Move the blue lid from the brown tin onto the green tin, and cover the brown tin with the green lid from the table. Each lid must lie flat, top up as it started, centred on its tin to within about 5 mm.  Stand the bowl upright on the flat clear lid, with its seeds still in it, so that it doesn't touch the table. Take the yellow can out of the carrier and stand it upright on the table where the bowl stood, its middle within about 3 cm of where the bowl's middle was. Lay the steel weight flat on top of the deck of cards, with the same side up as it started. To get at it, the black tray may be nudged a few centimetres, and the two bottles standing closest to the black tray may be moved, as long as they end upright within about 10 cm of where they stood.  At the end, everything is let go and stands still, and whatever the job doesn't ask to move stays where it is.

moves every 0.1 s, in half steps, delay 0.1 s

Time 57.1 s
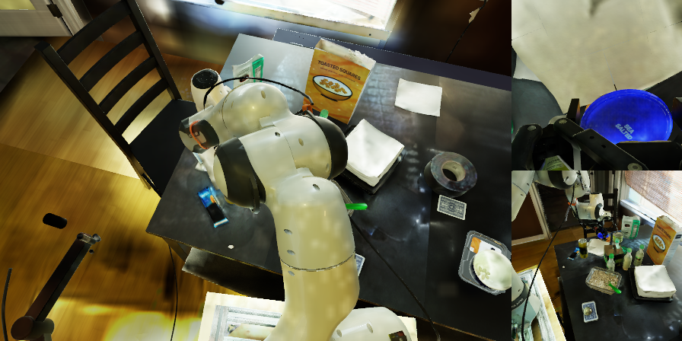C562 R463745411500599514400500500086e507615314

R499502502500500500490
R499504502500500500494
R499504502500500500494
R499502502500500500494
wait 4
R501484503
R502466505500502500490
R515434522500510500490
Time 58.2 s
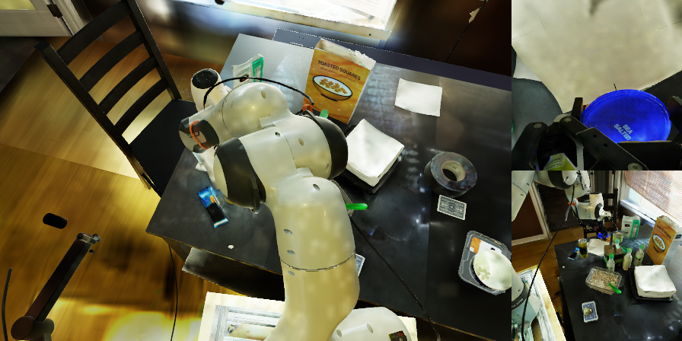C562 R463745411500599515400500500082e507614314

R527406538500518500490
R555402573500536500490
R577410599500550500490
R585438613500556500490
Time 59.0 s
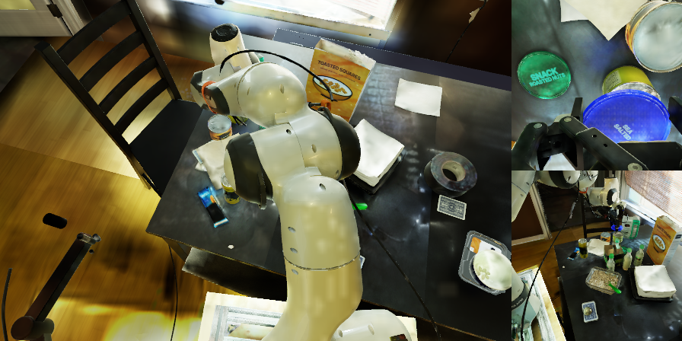C562 R483726432506599513407501536082e511616316

R514524561502524501490
R503518543502516501490
R497510530503512499490
R494502522503508499490
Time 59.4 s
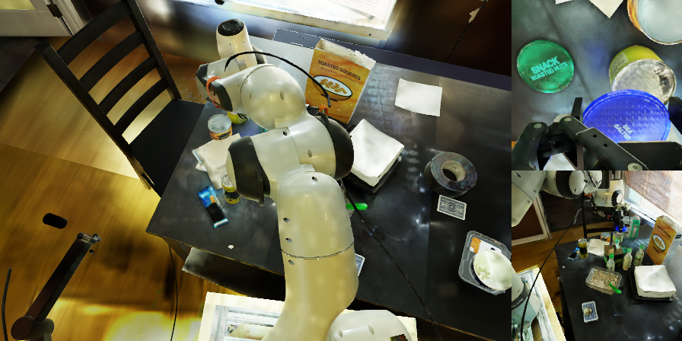C562 R486729437506599513410500543082e511623319

R495500518501506498490
R494498515501506498490
R495500513501506498490
R495502513
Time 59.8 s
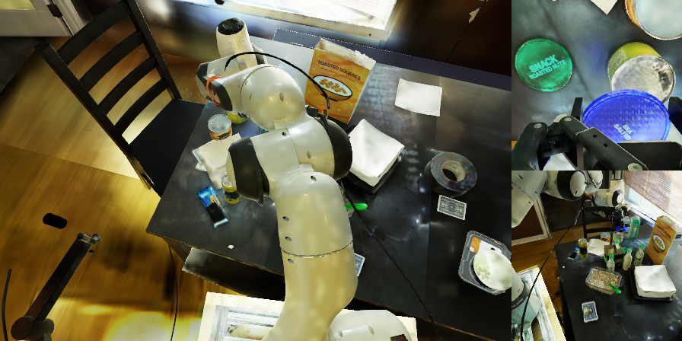C562 R485728438506599513410500544082e511625320

R495502509
R497502505
hold
hold
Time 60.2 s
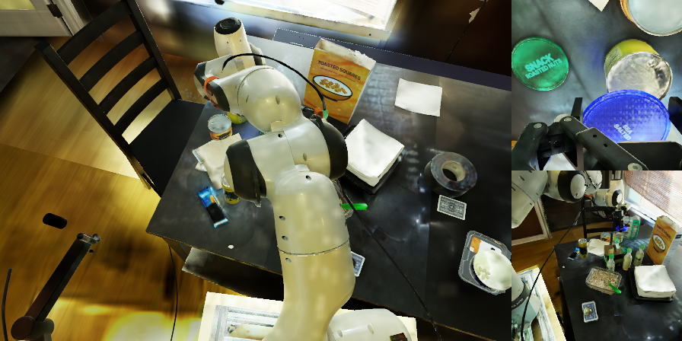C562 R484729439507599513411500546082e510627320

R504498500
R504498498
hold
hold
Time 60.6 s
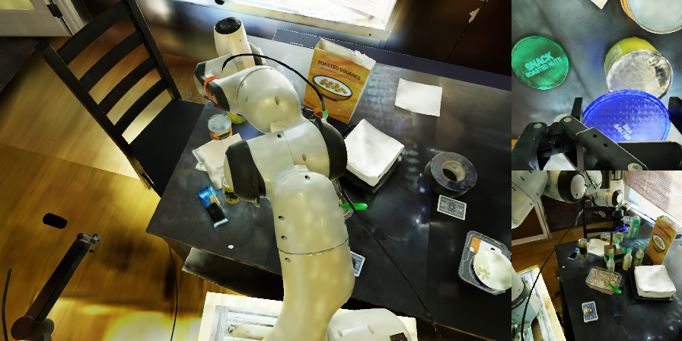C562 R485729439507599513411501546082e510627320

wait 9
R495500497
R488500498
R474512497
R463526497
R455548498
R452566500
R461572508
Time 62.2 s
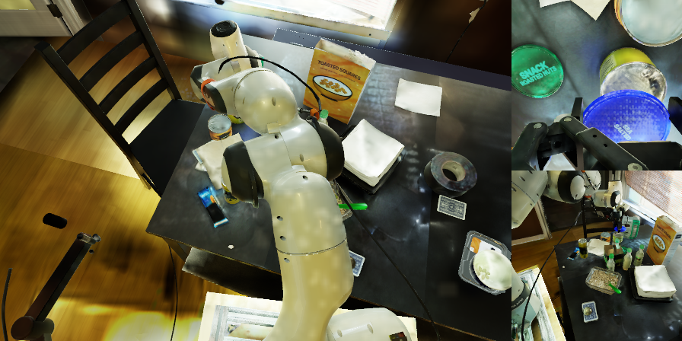C562 R480733437507599511411501545082e508629320

R470572517
R481558526506502501490
R488546530508502502490
R492530530508502502490
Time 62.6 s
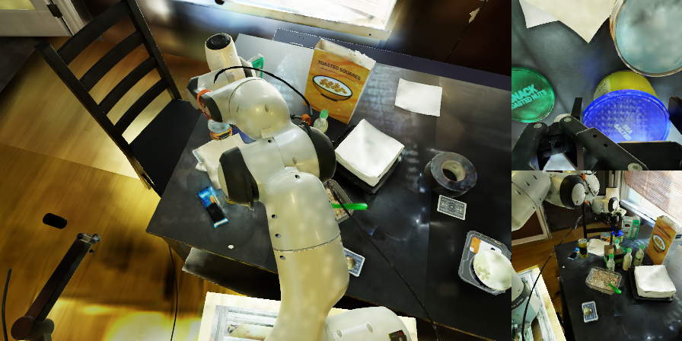C562 R477742435507599509411502545082e507634321

R492518530509502500490
R493510528509502500490
R493506528509502500490
R492506526507502499490
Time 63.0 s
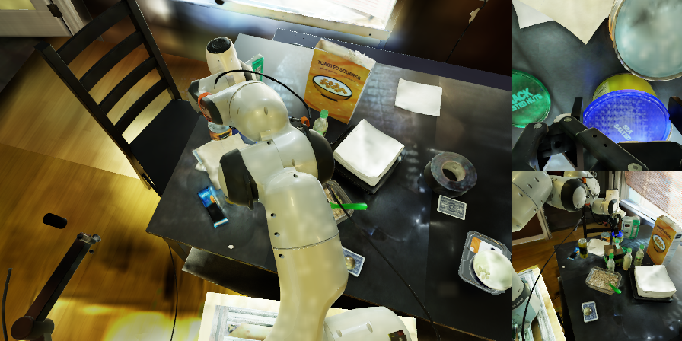C562 R477744436507599510411502545082e506636322

R493506524507502499490
R493506524506502501490
R495506520506500501490
R496506516
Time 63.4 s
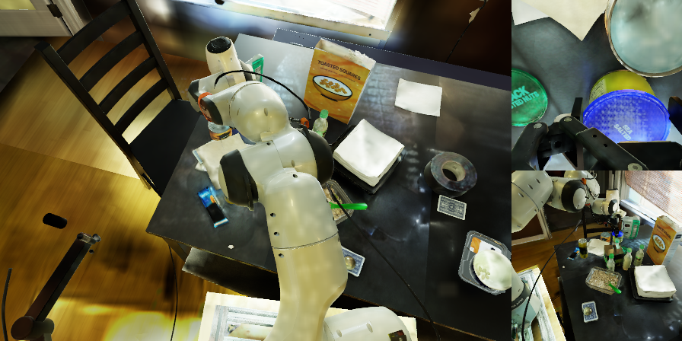C562 R477744438506599512411500546082e506638322

R497504510
R500500504
hold
hold
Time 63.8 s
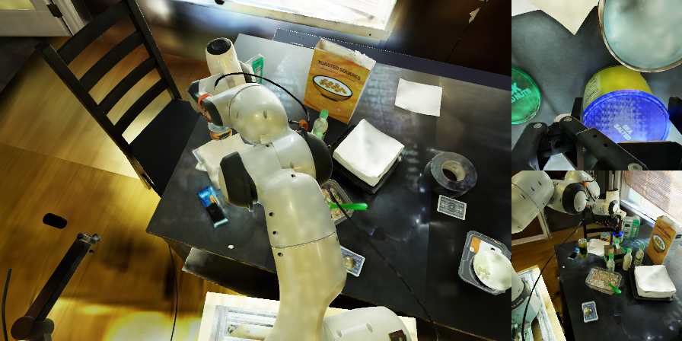C562 R476745439506599513411499545082e506639322

hold
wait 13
R501498498498500499514
R501498498498500499507
R501498498498500499507
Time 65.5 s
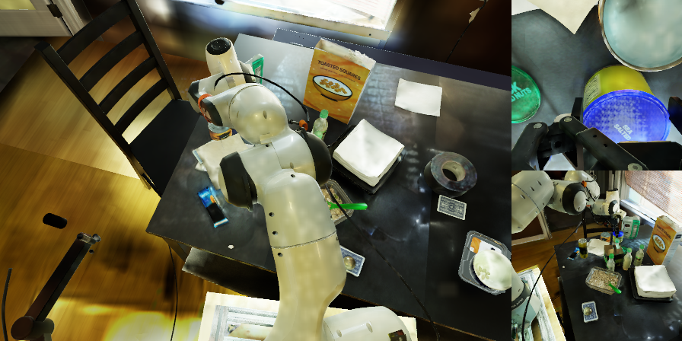C562 R476745439506599513411500545088e506639322

hold
hold
hold
hold
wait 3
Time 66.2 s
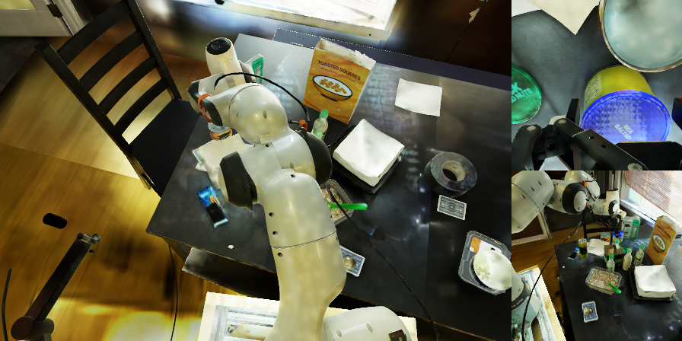C562 R477745439506599513411500545088e506639322

R501480498500502500500
R501460498500504500500
R515436486499524502500
R529418473496542502500
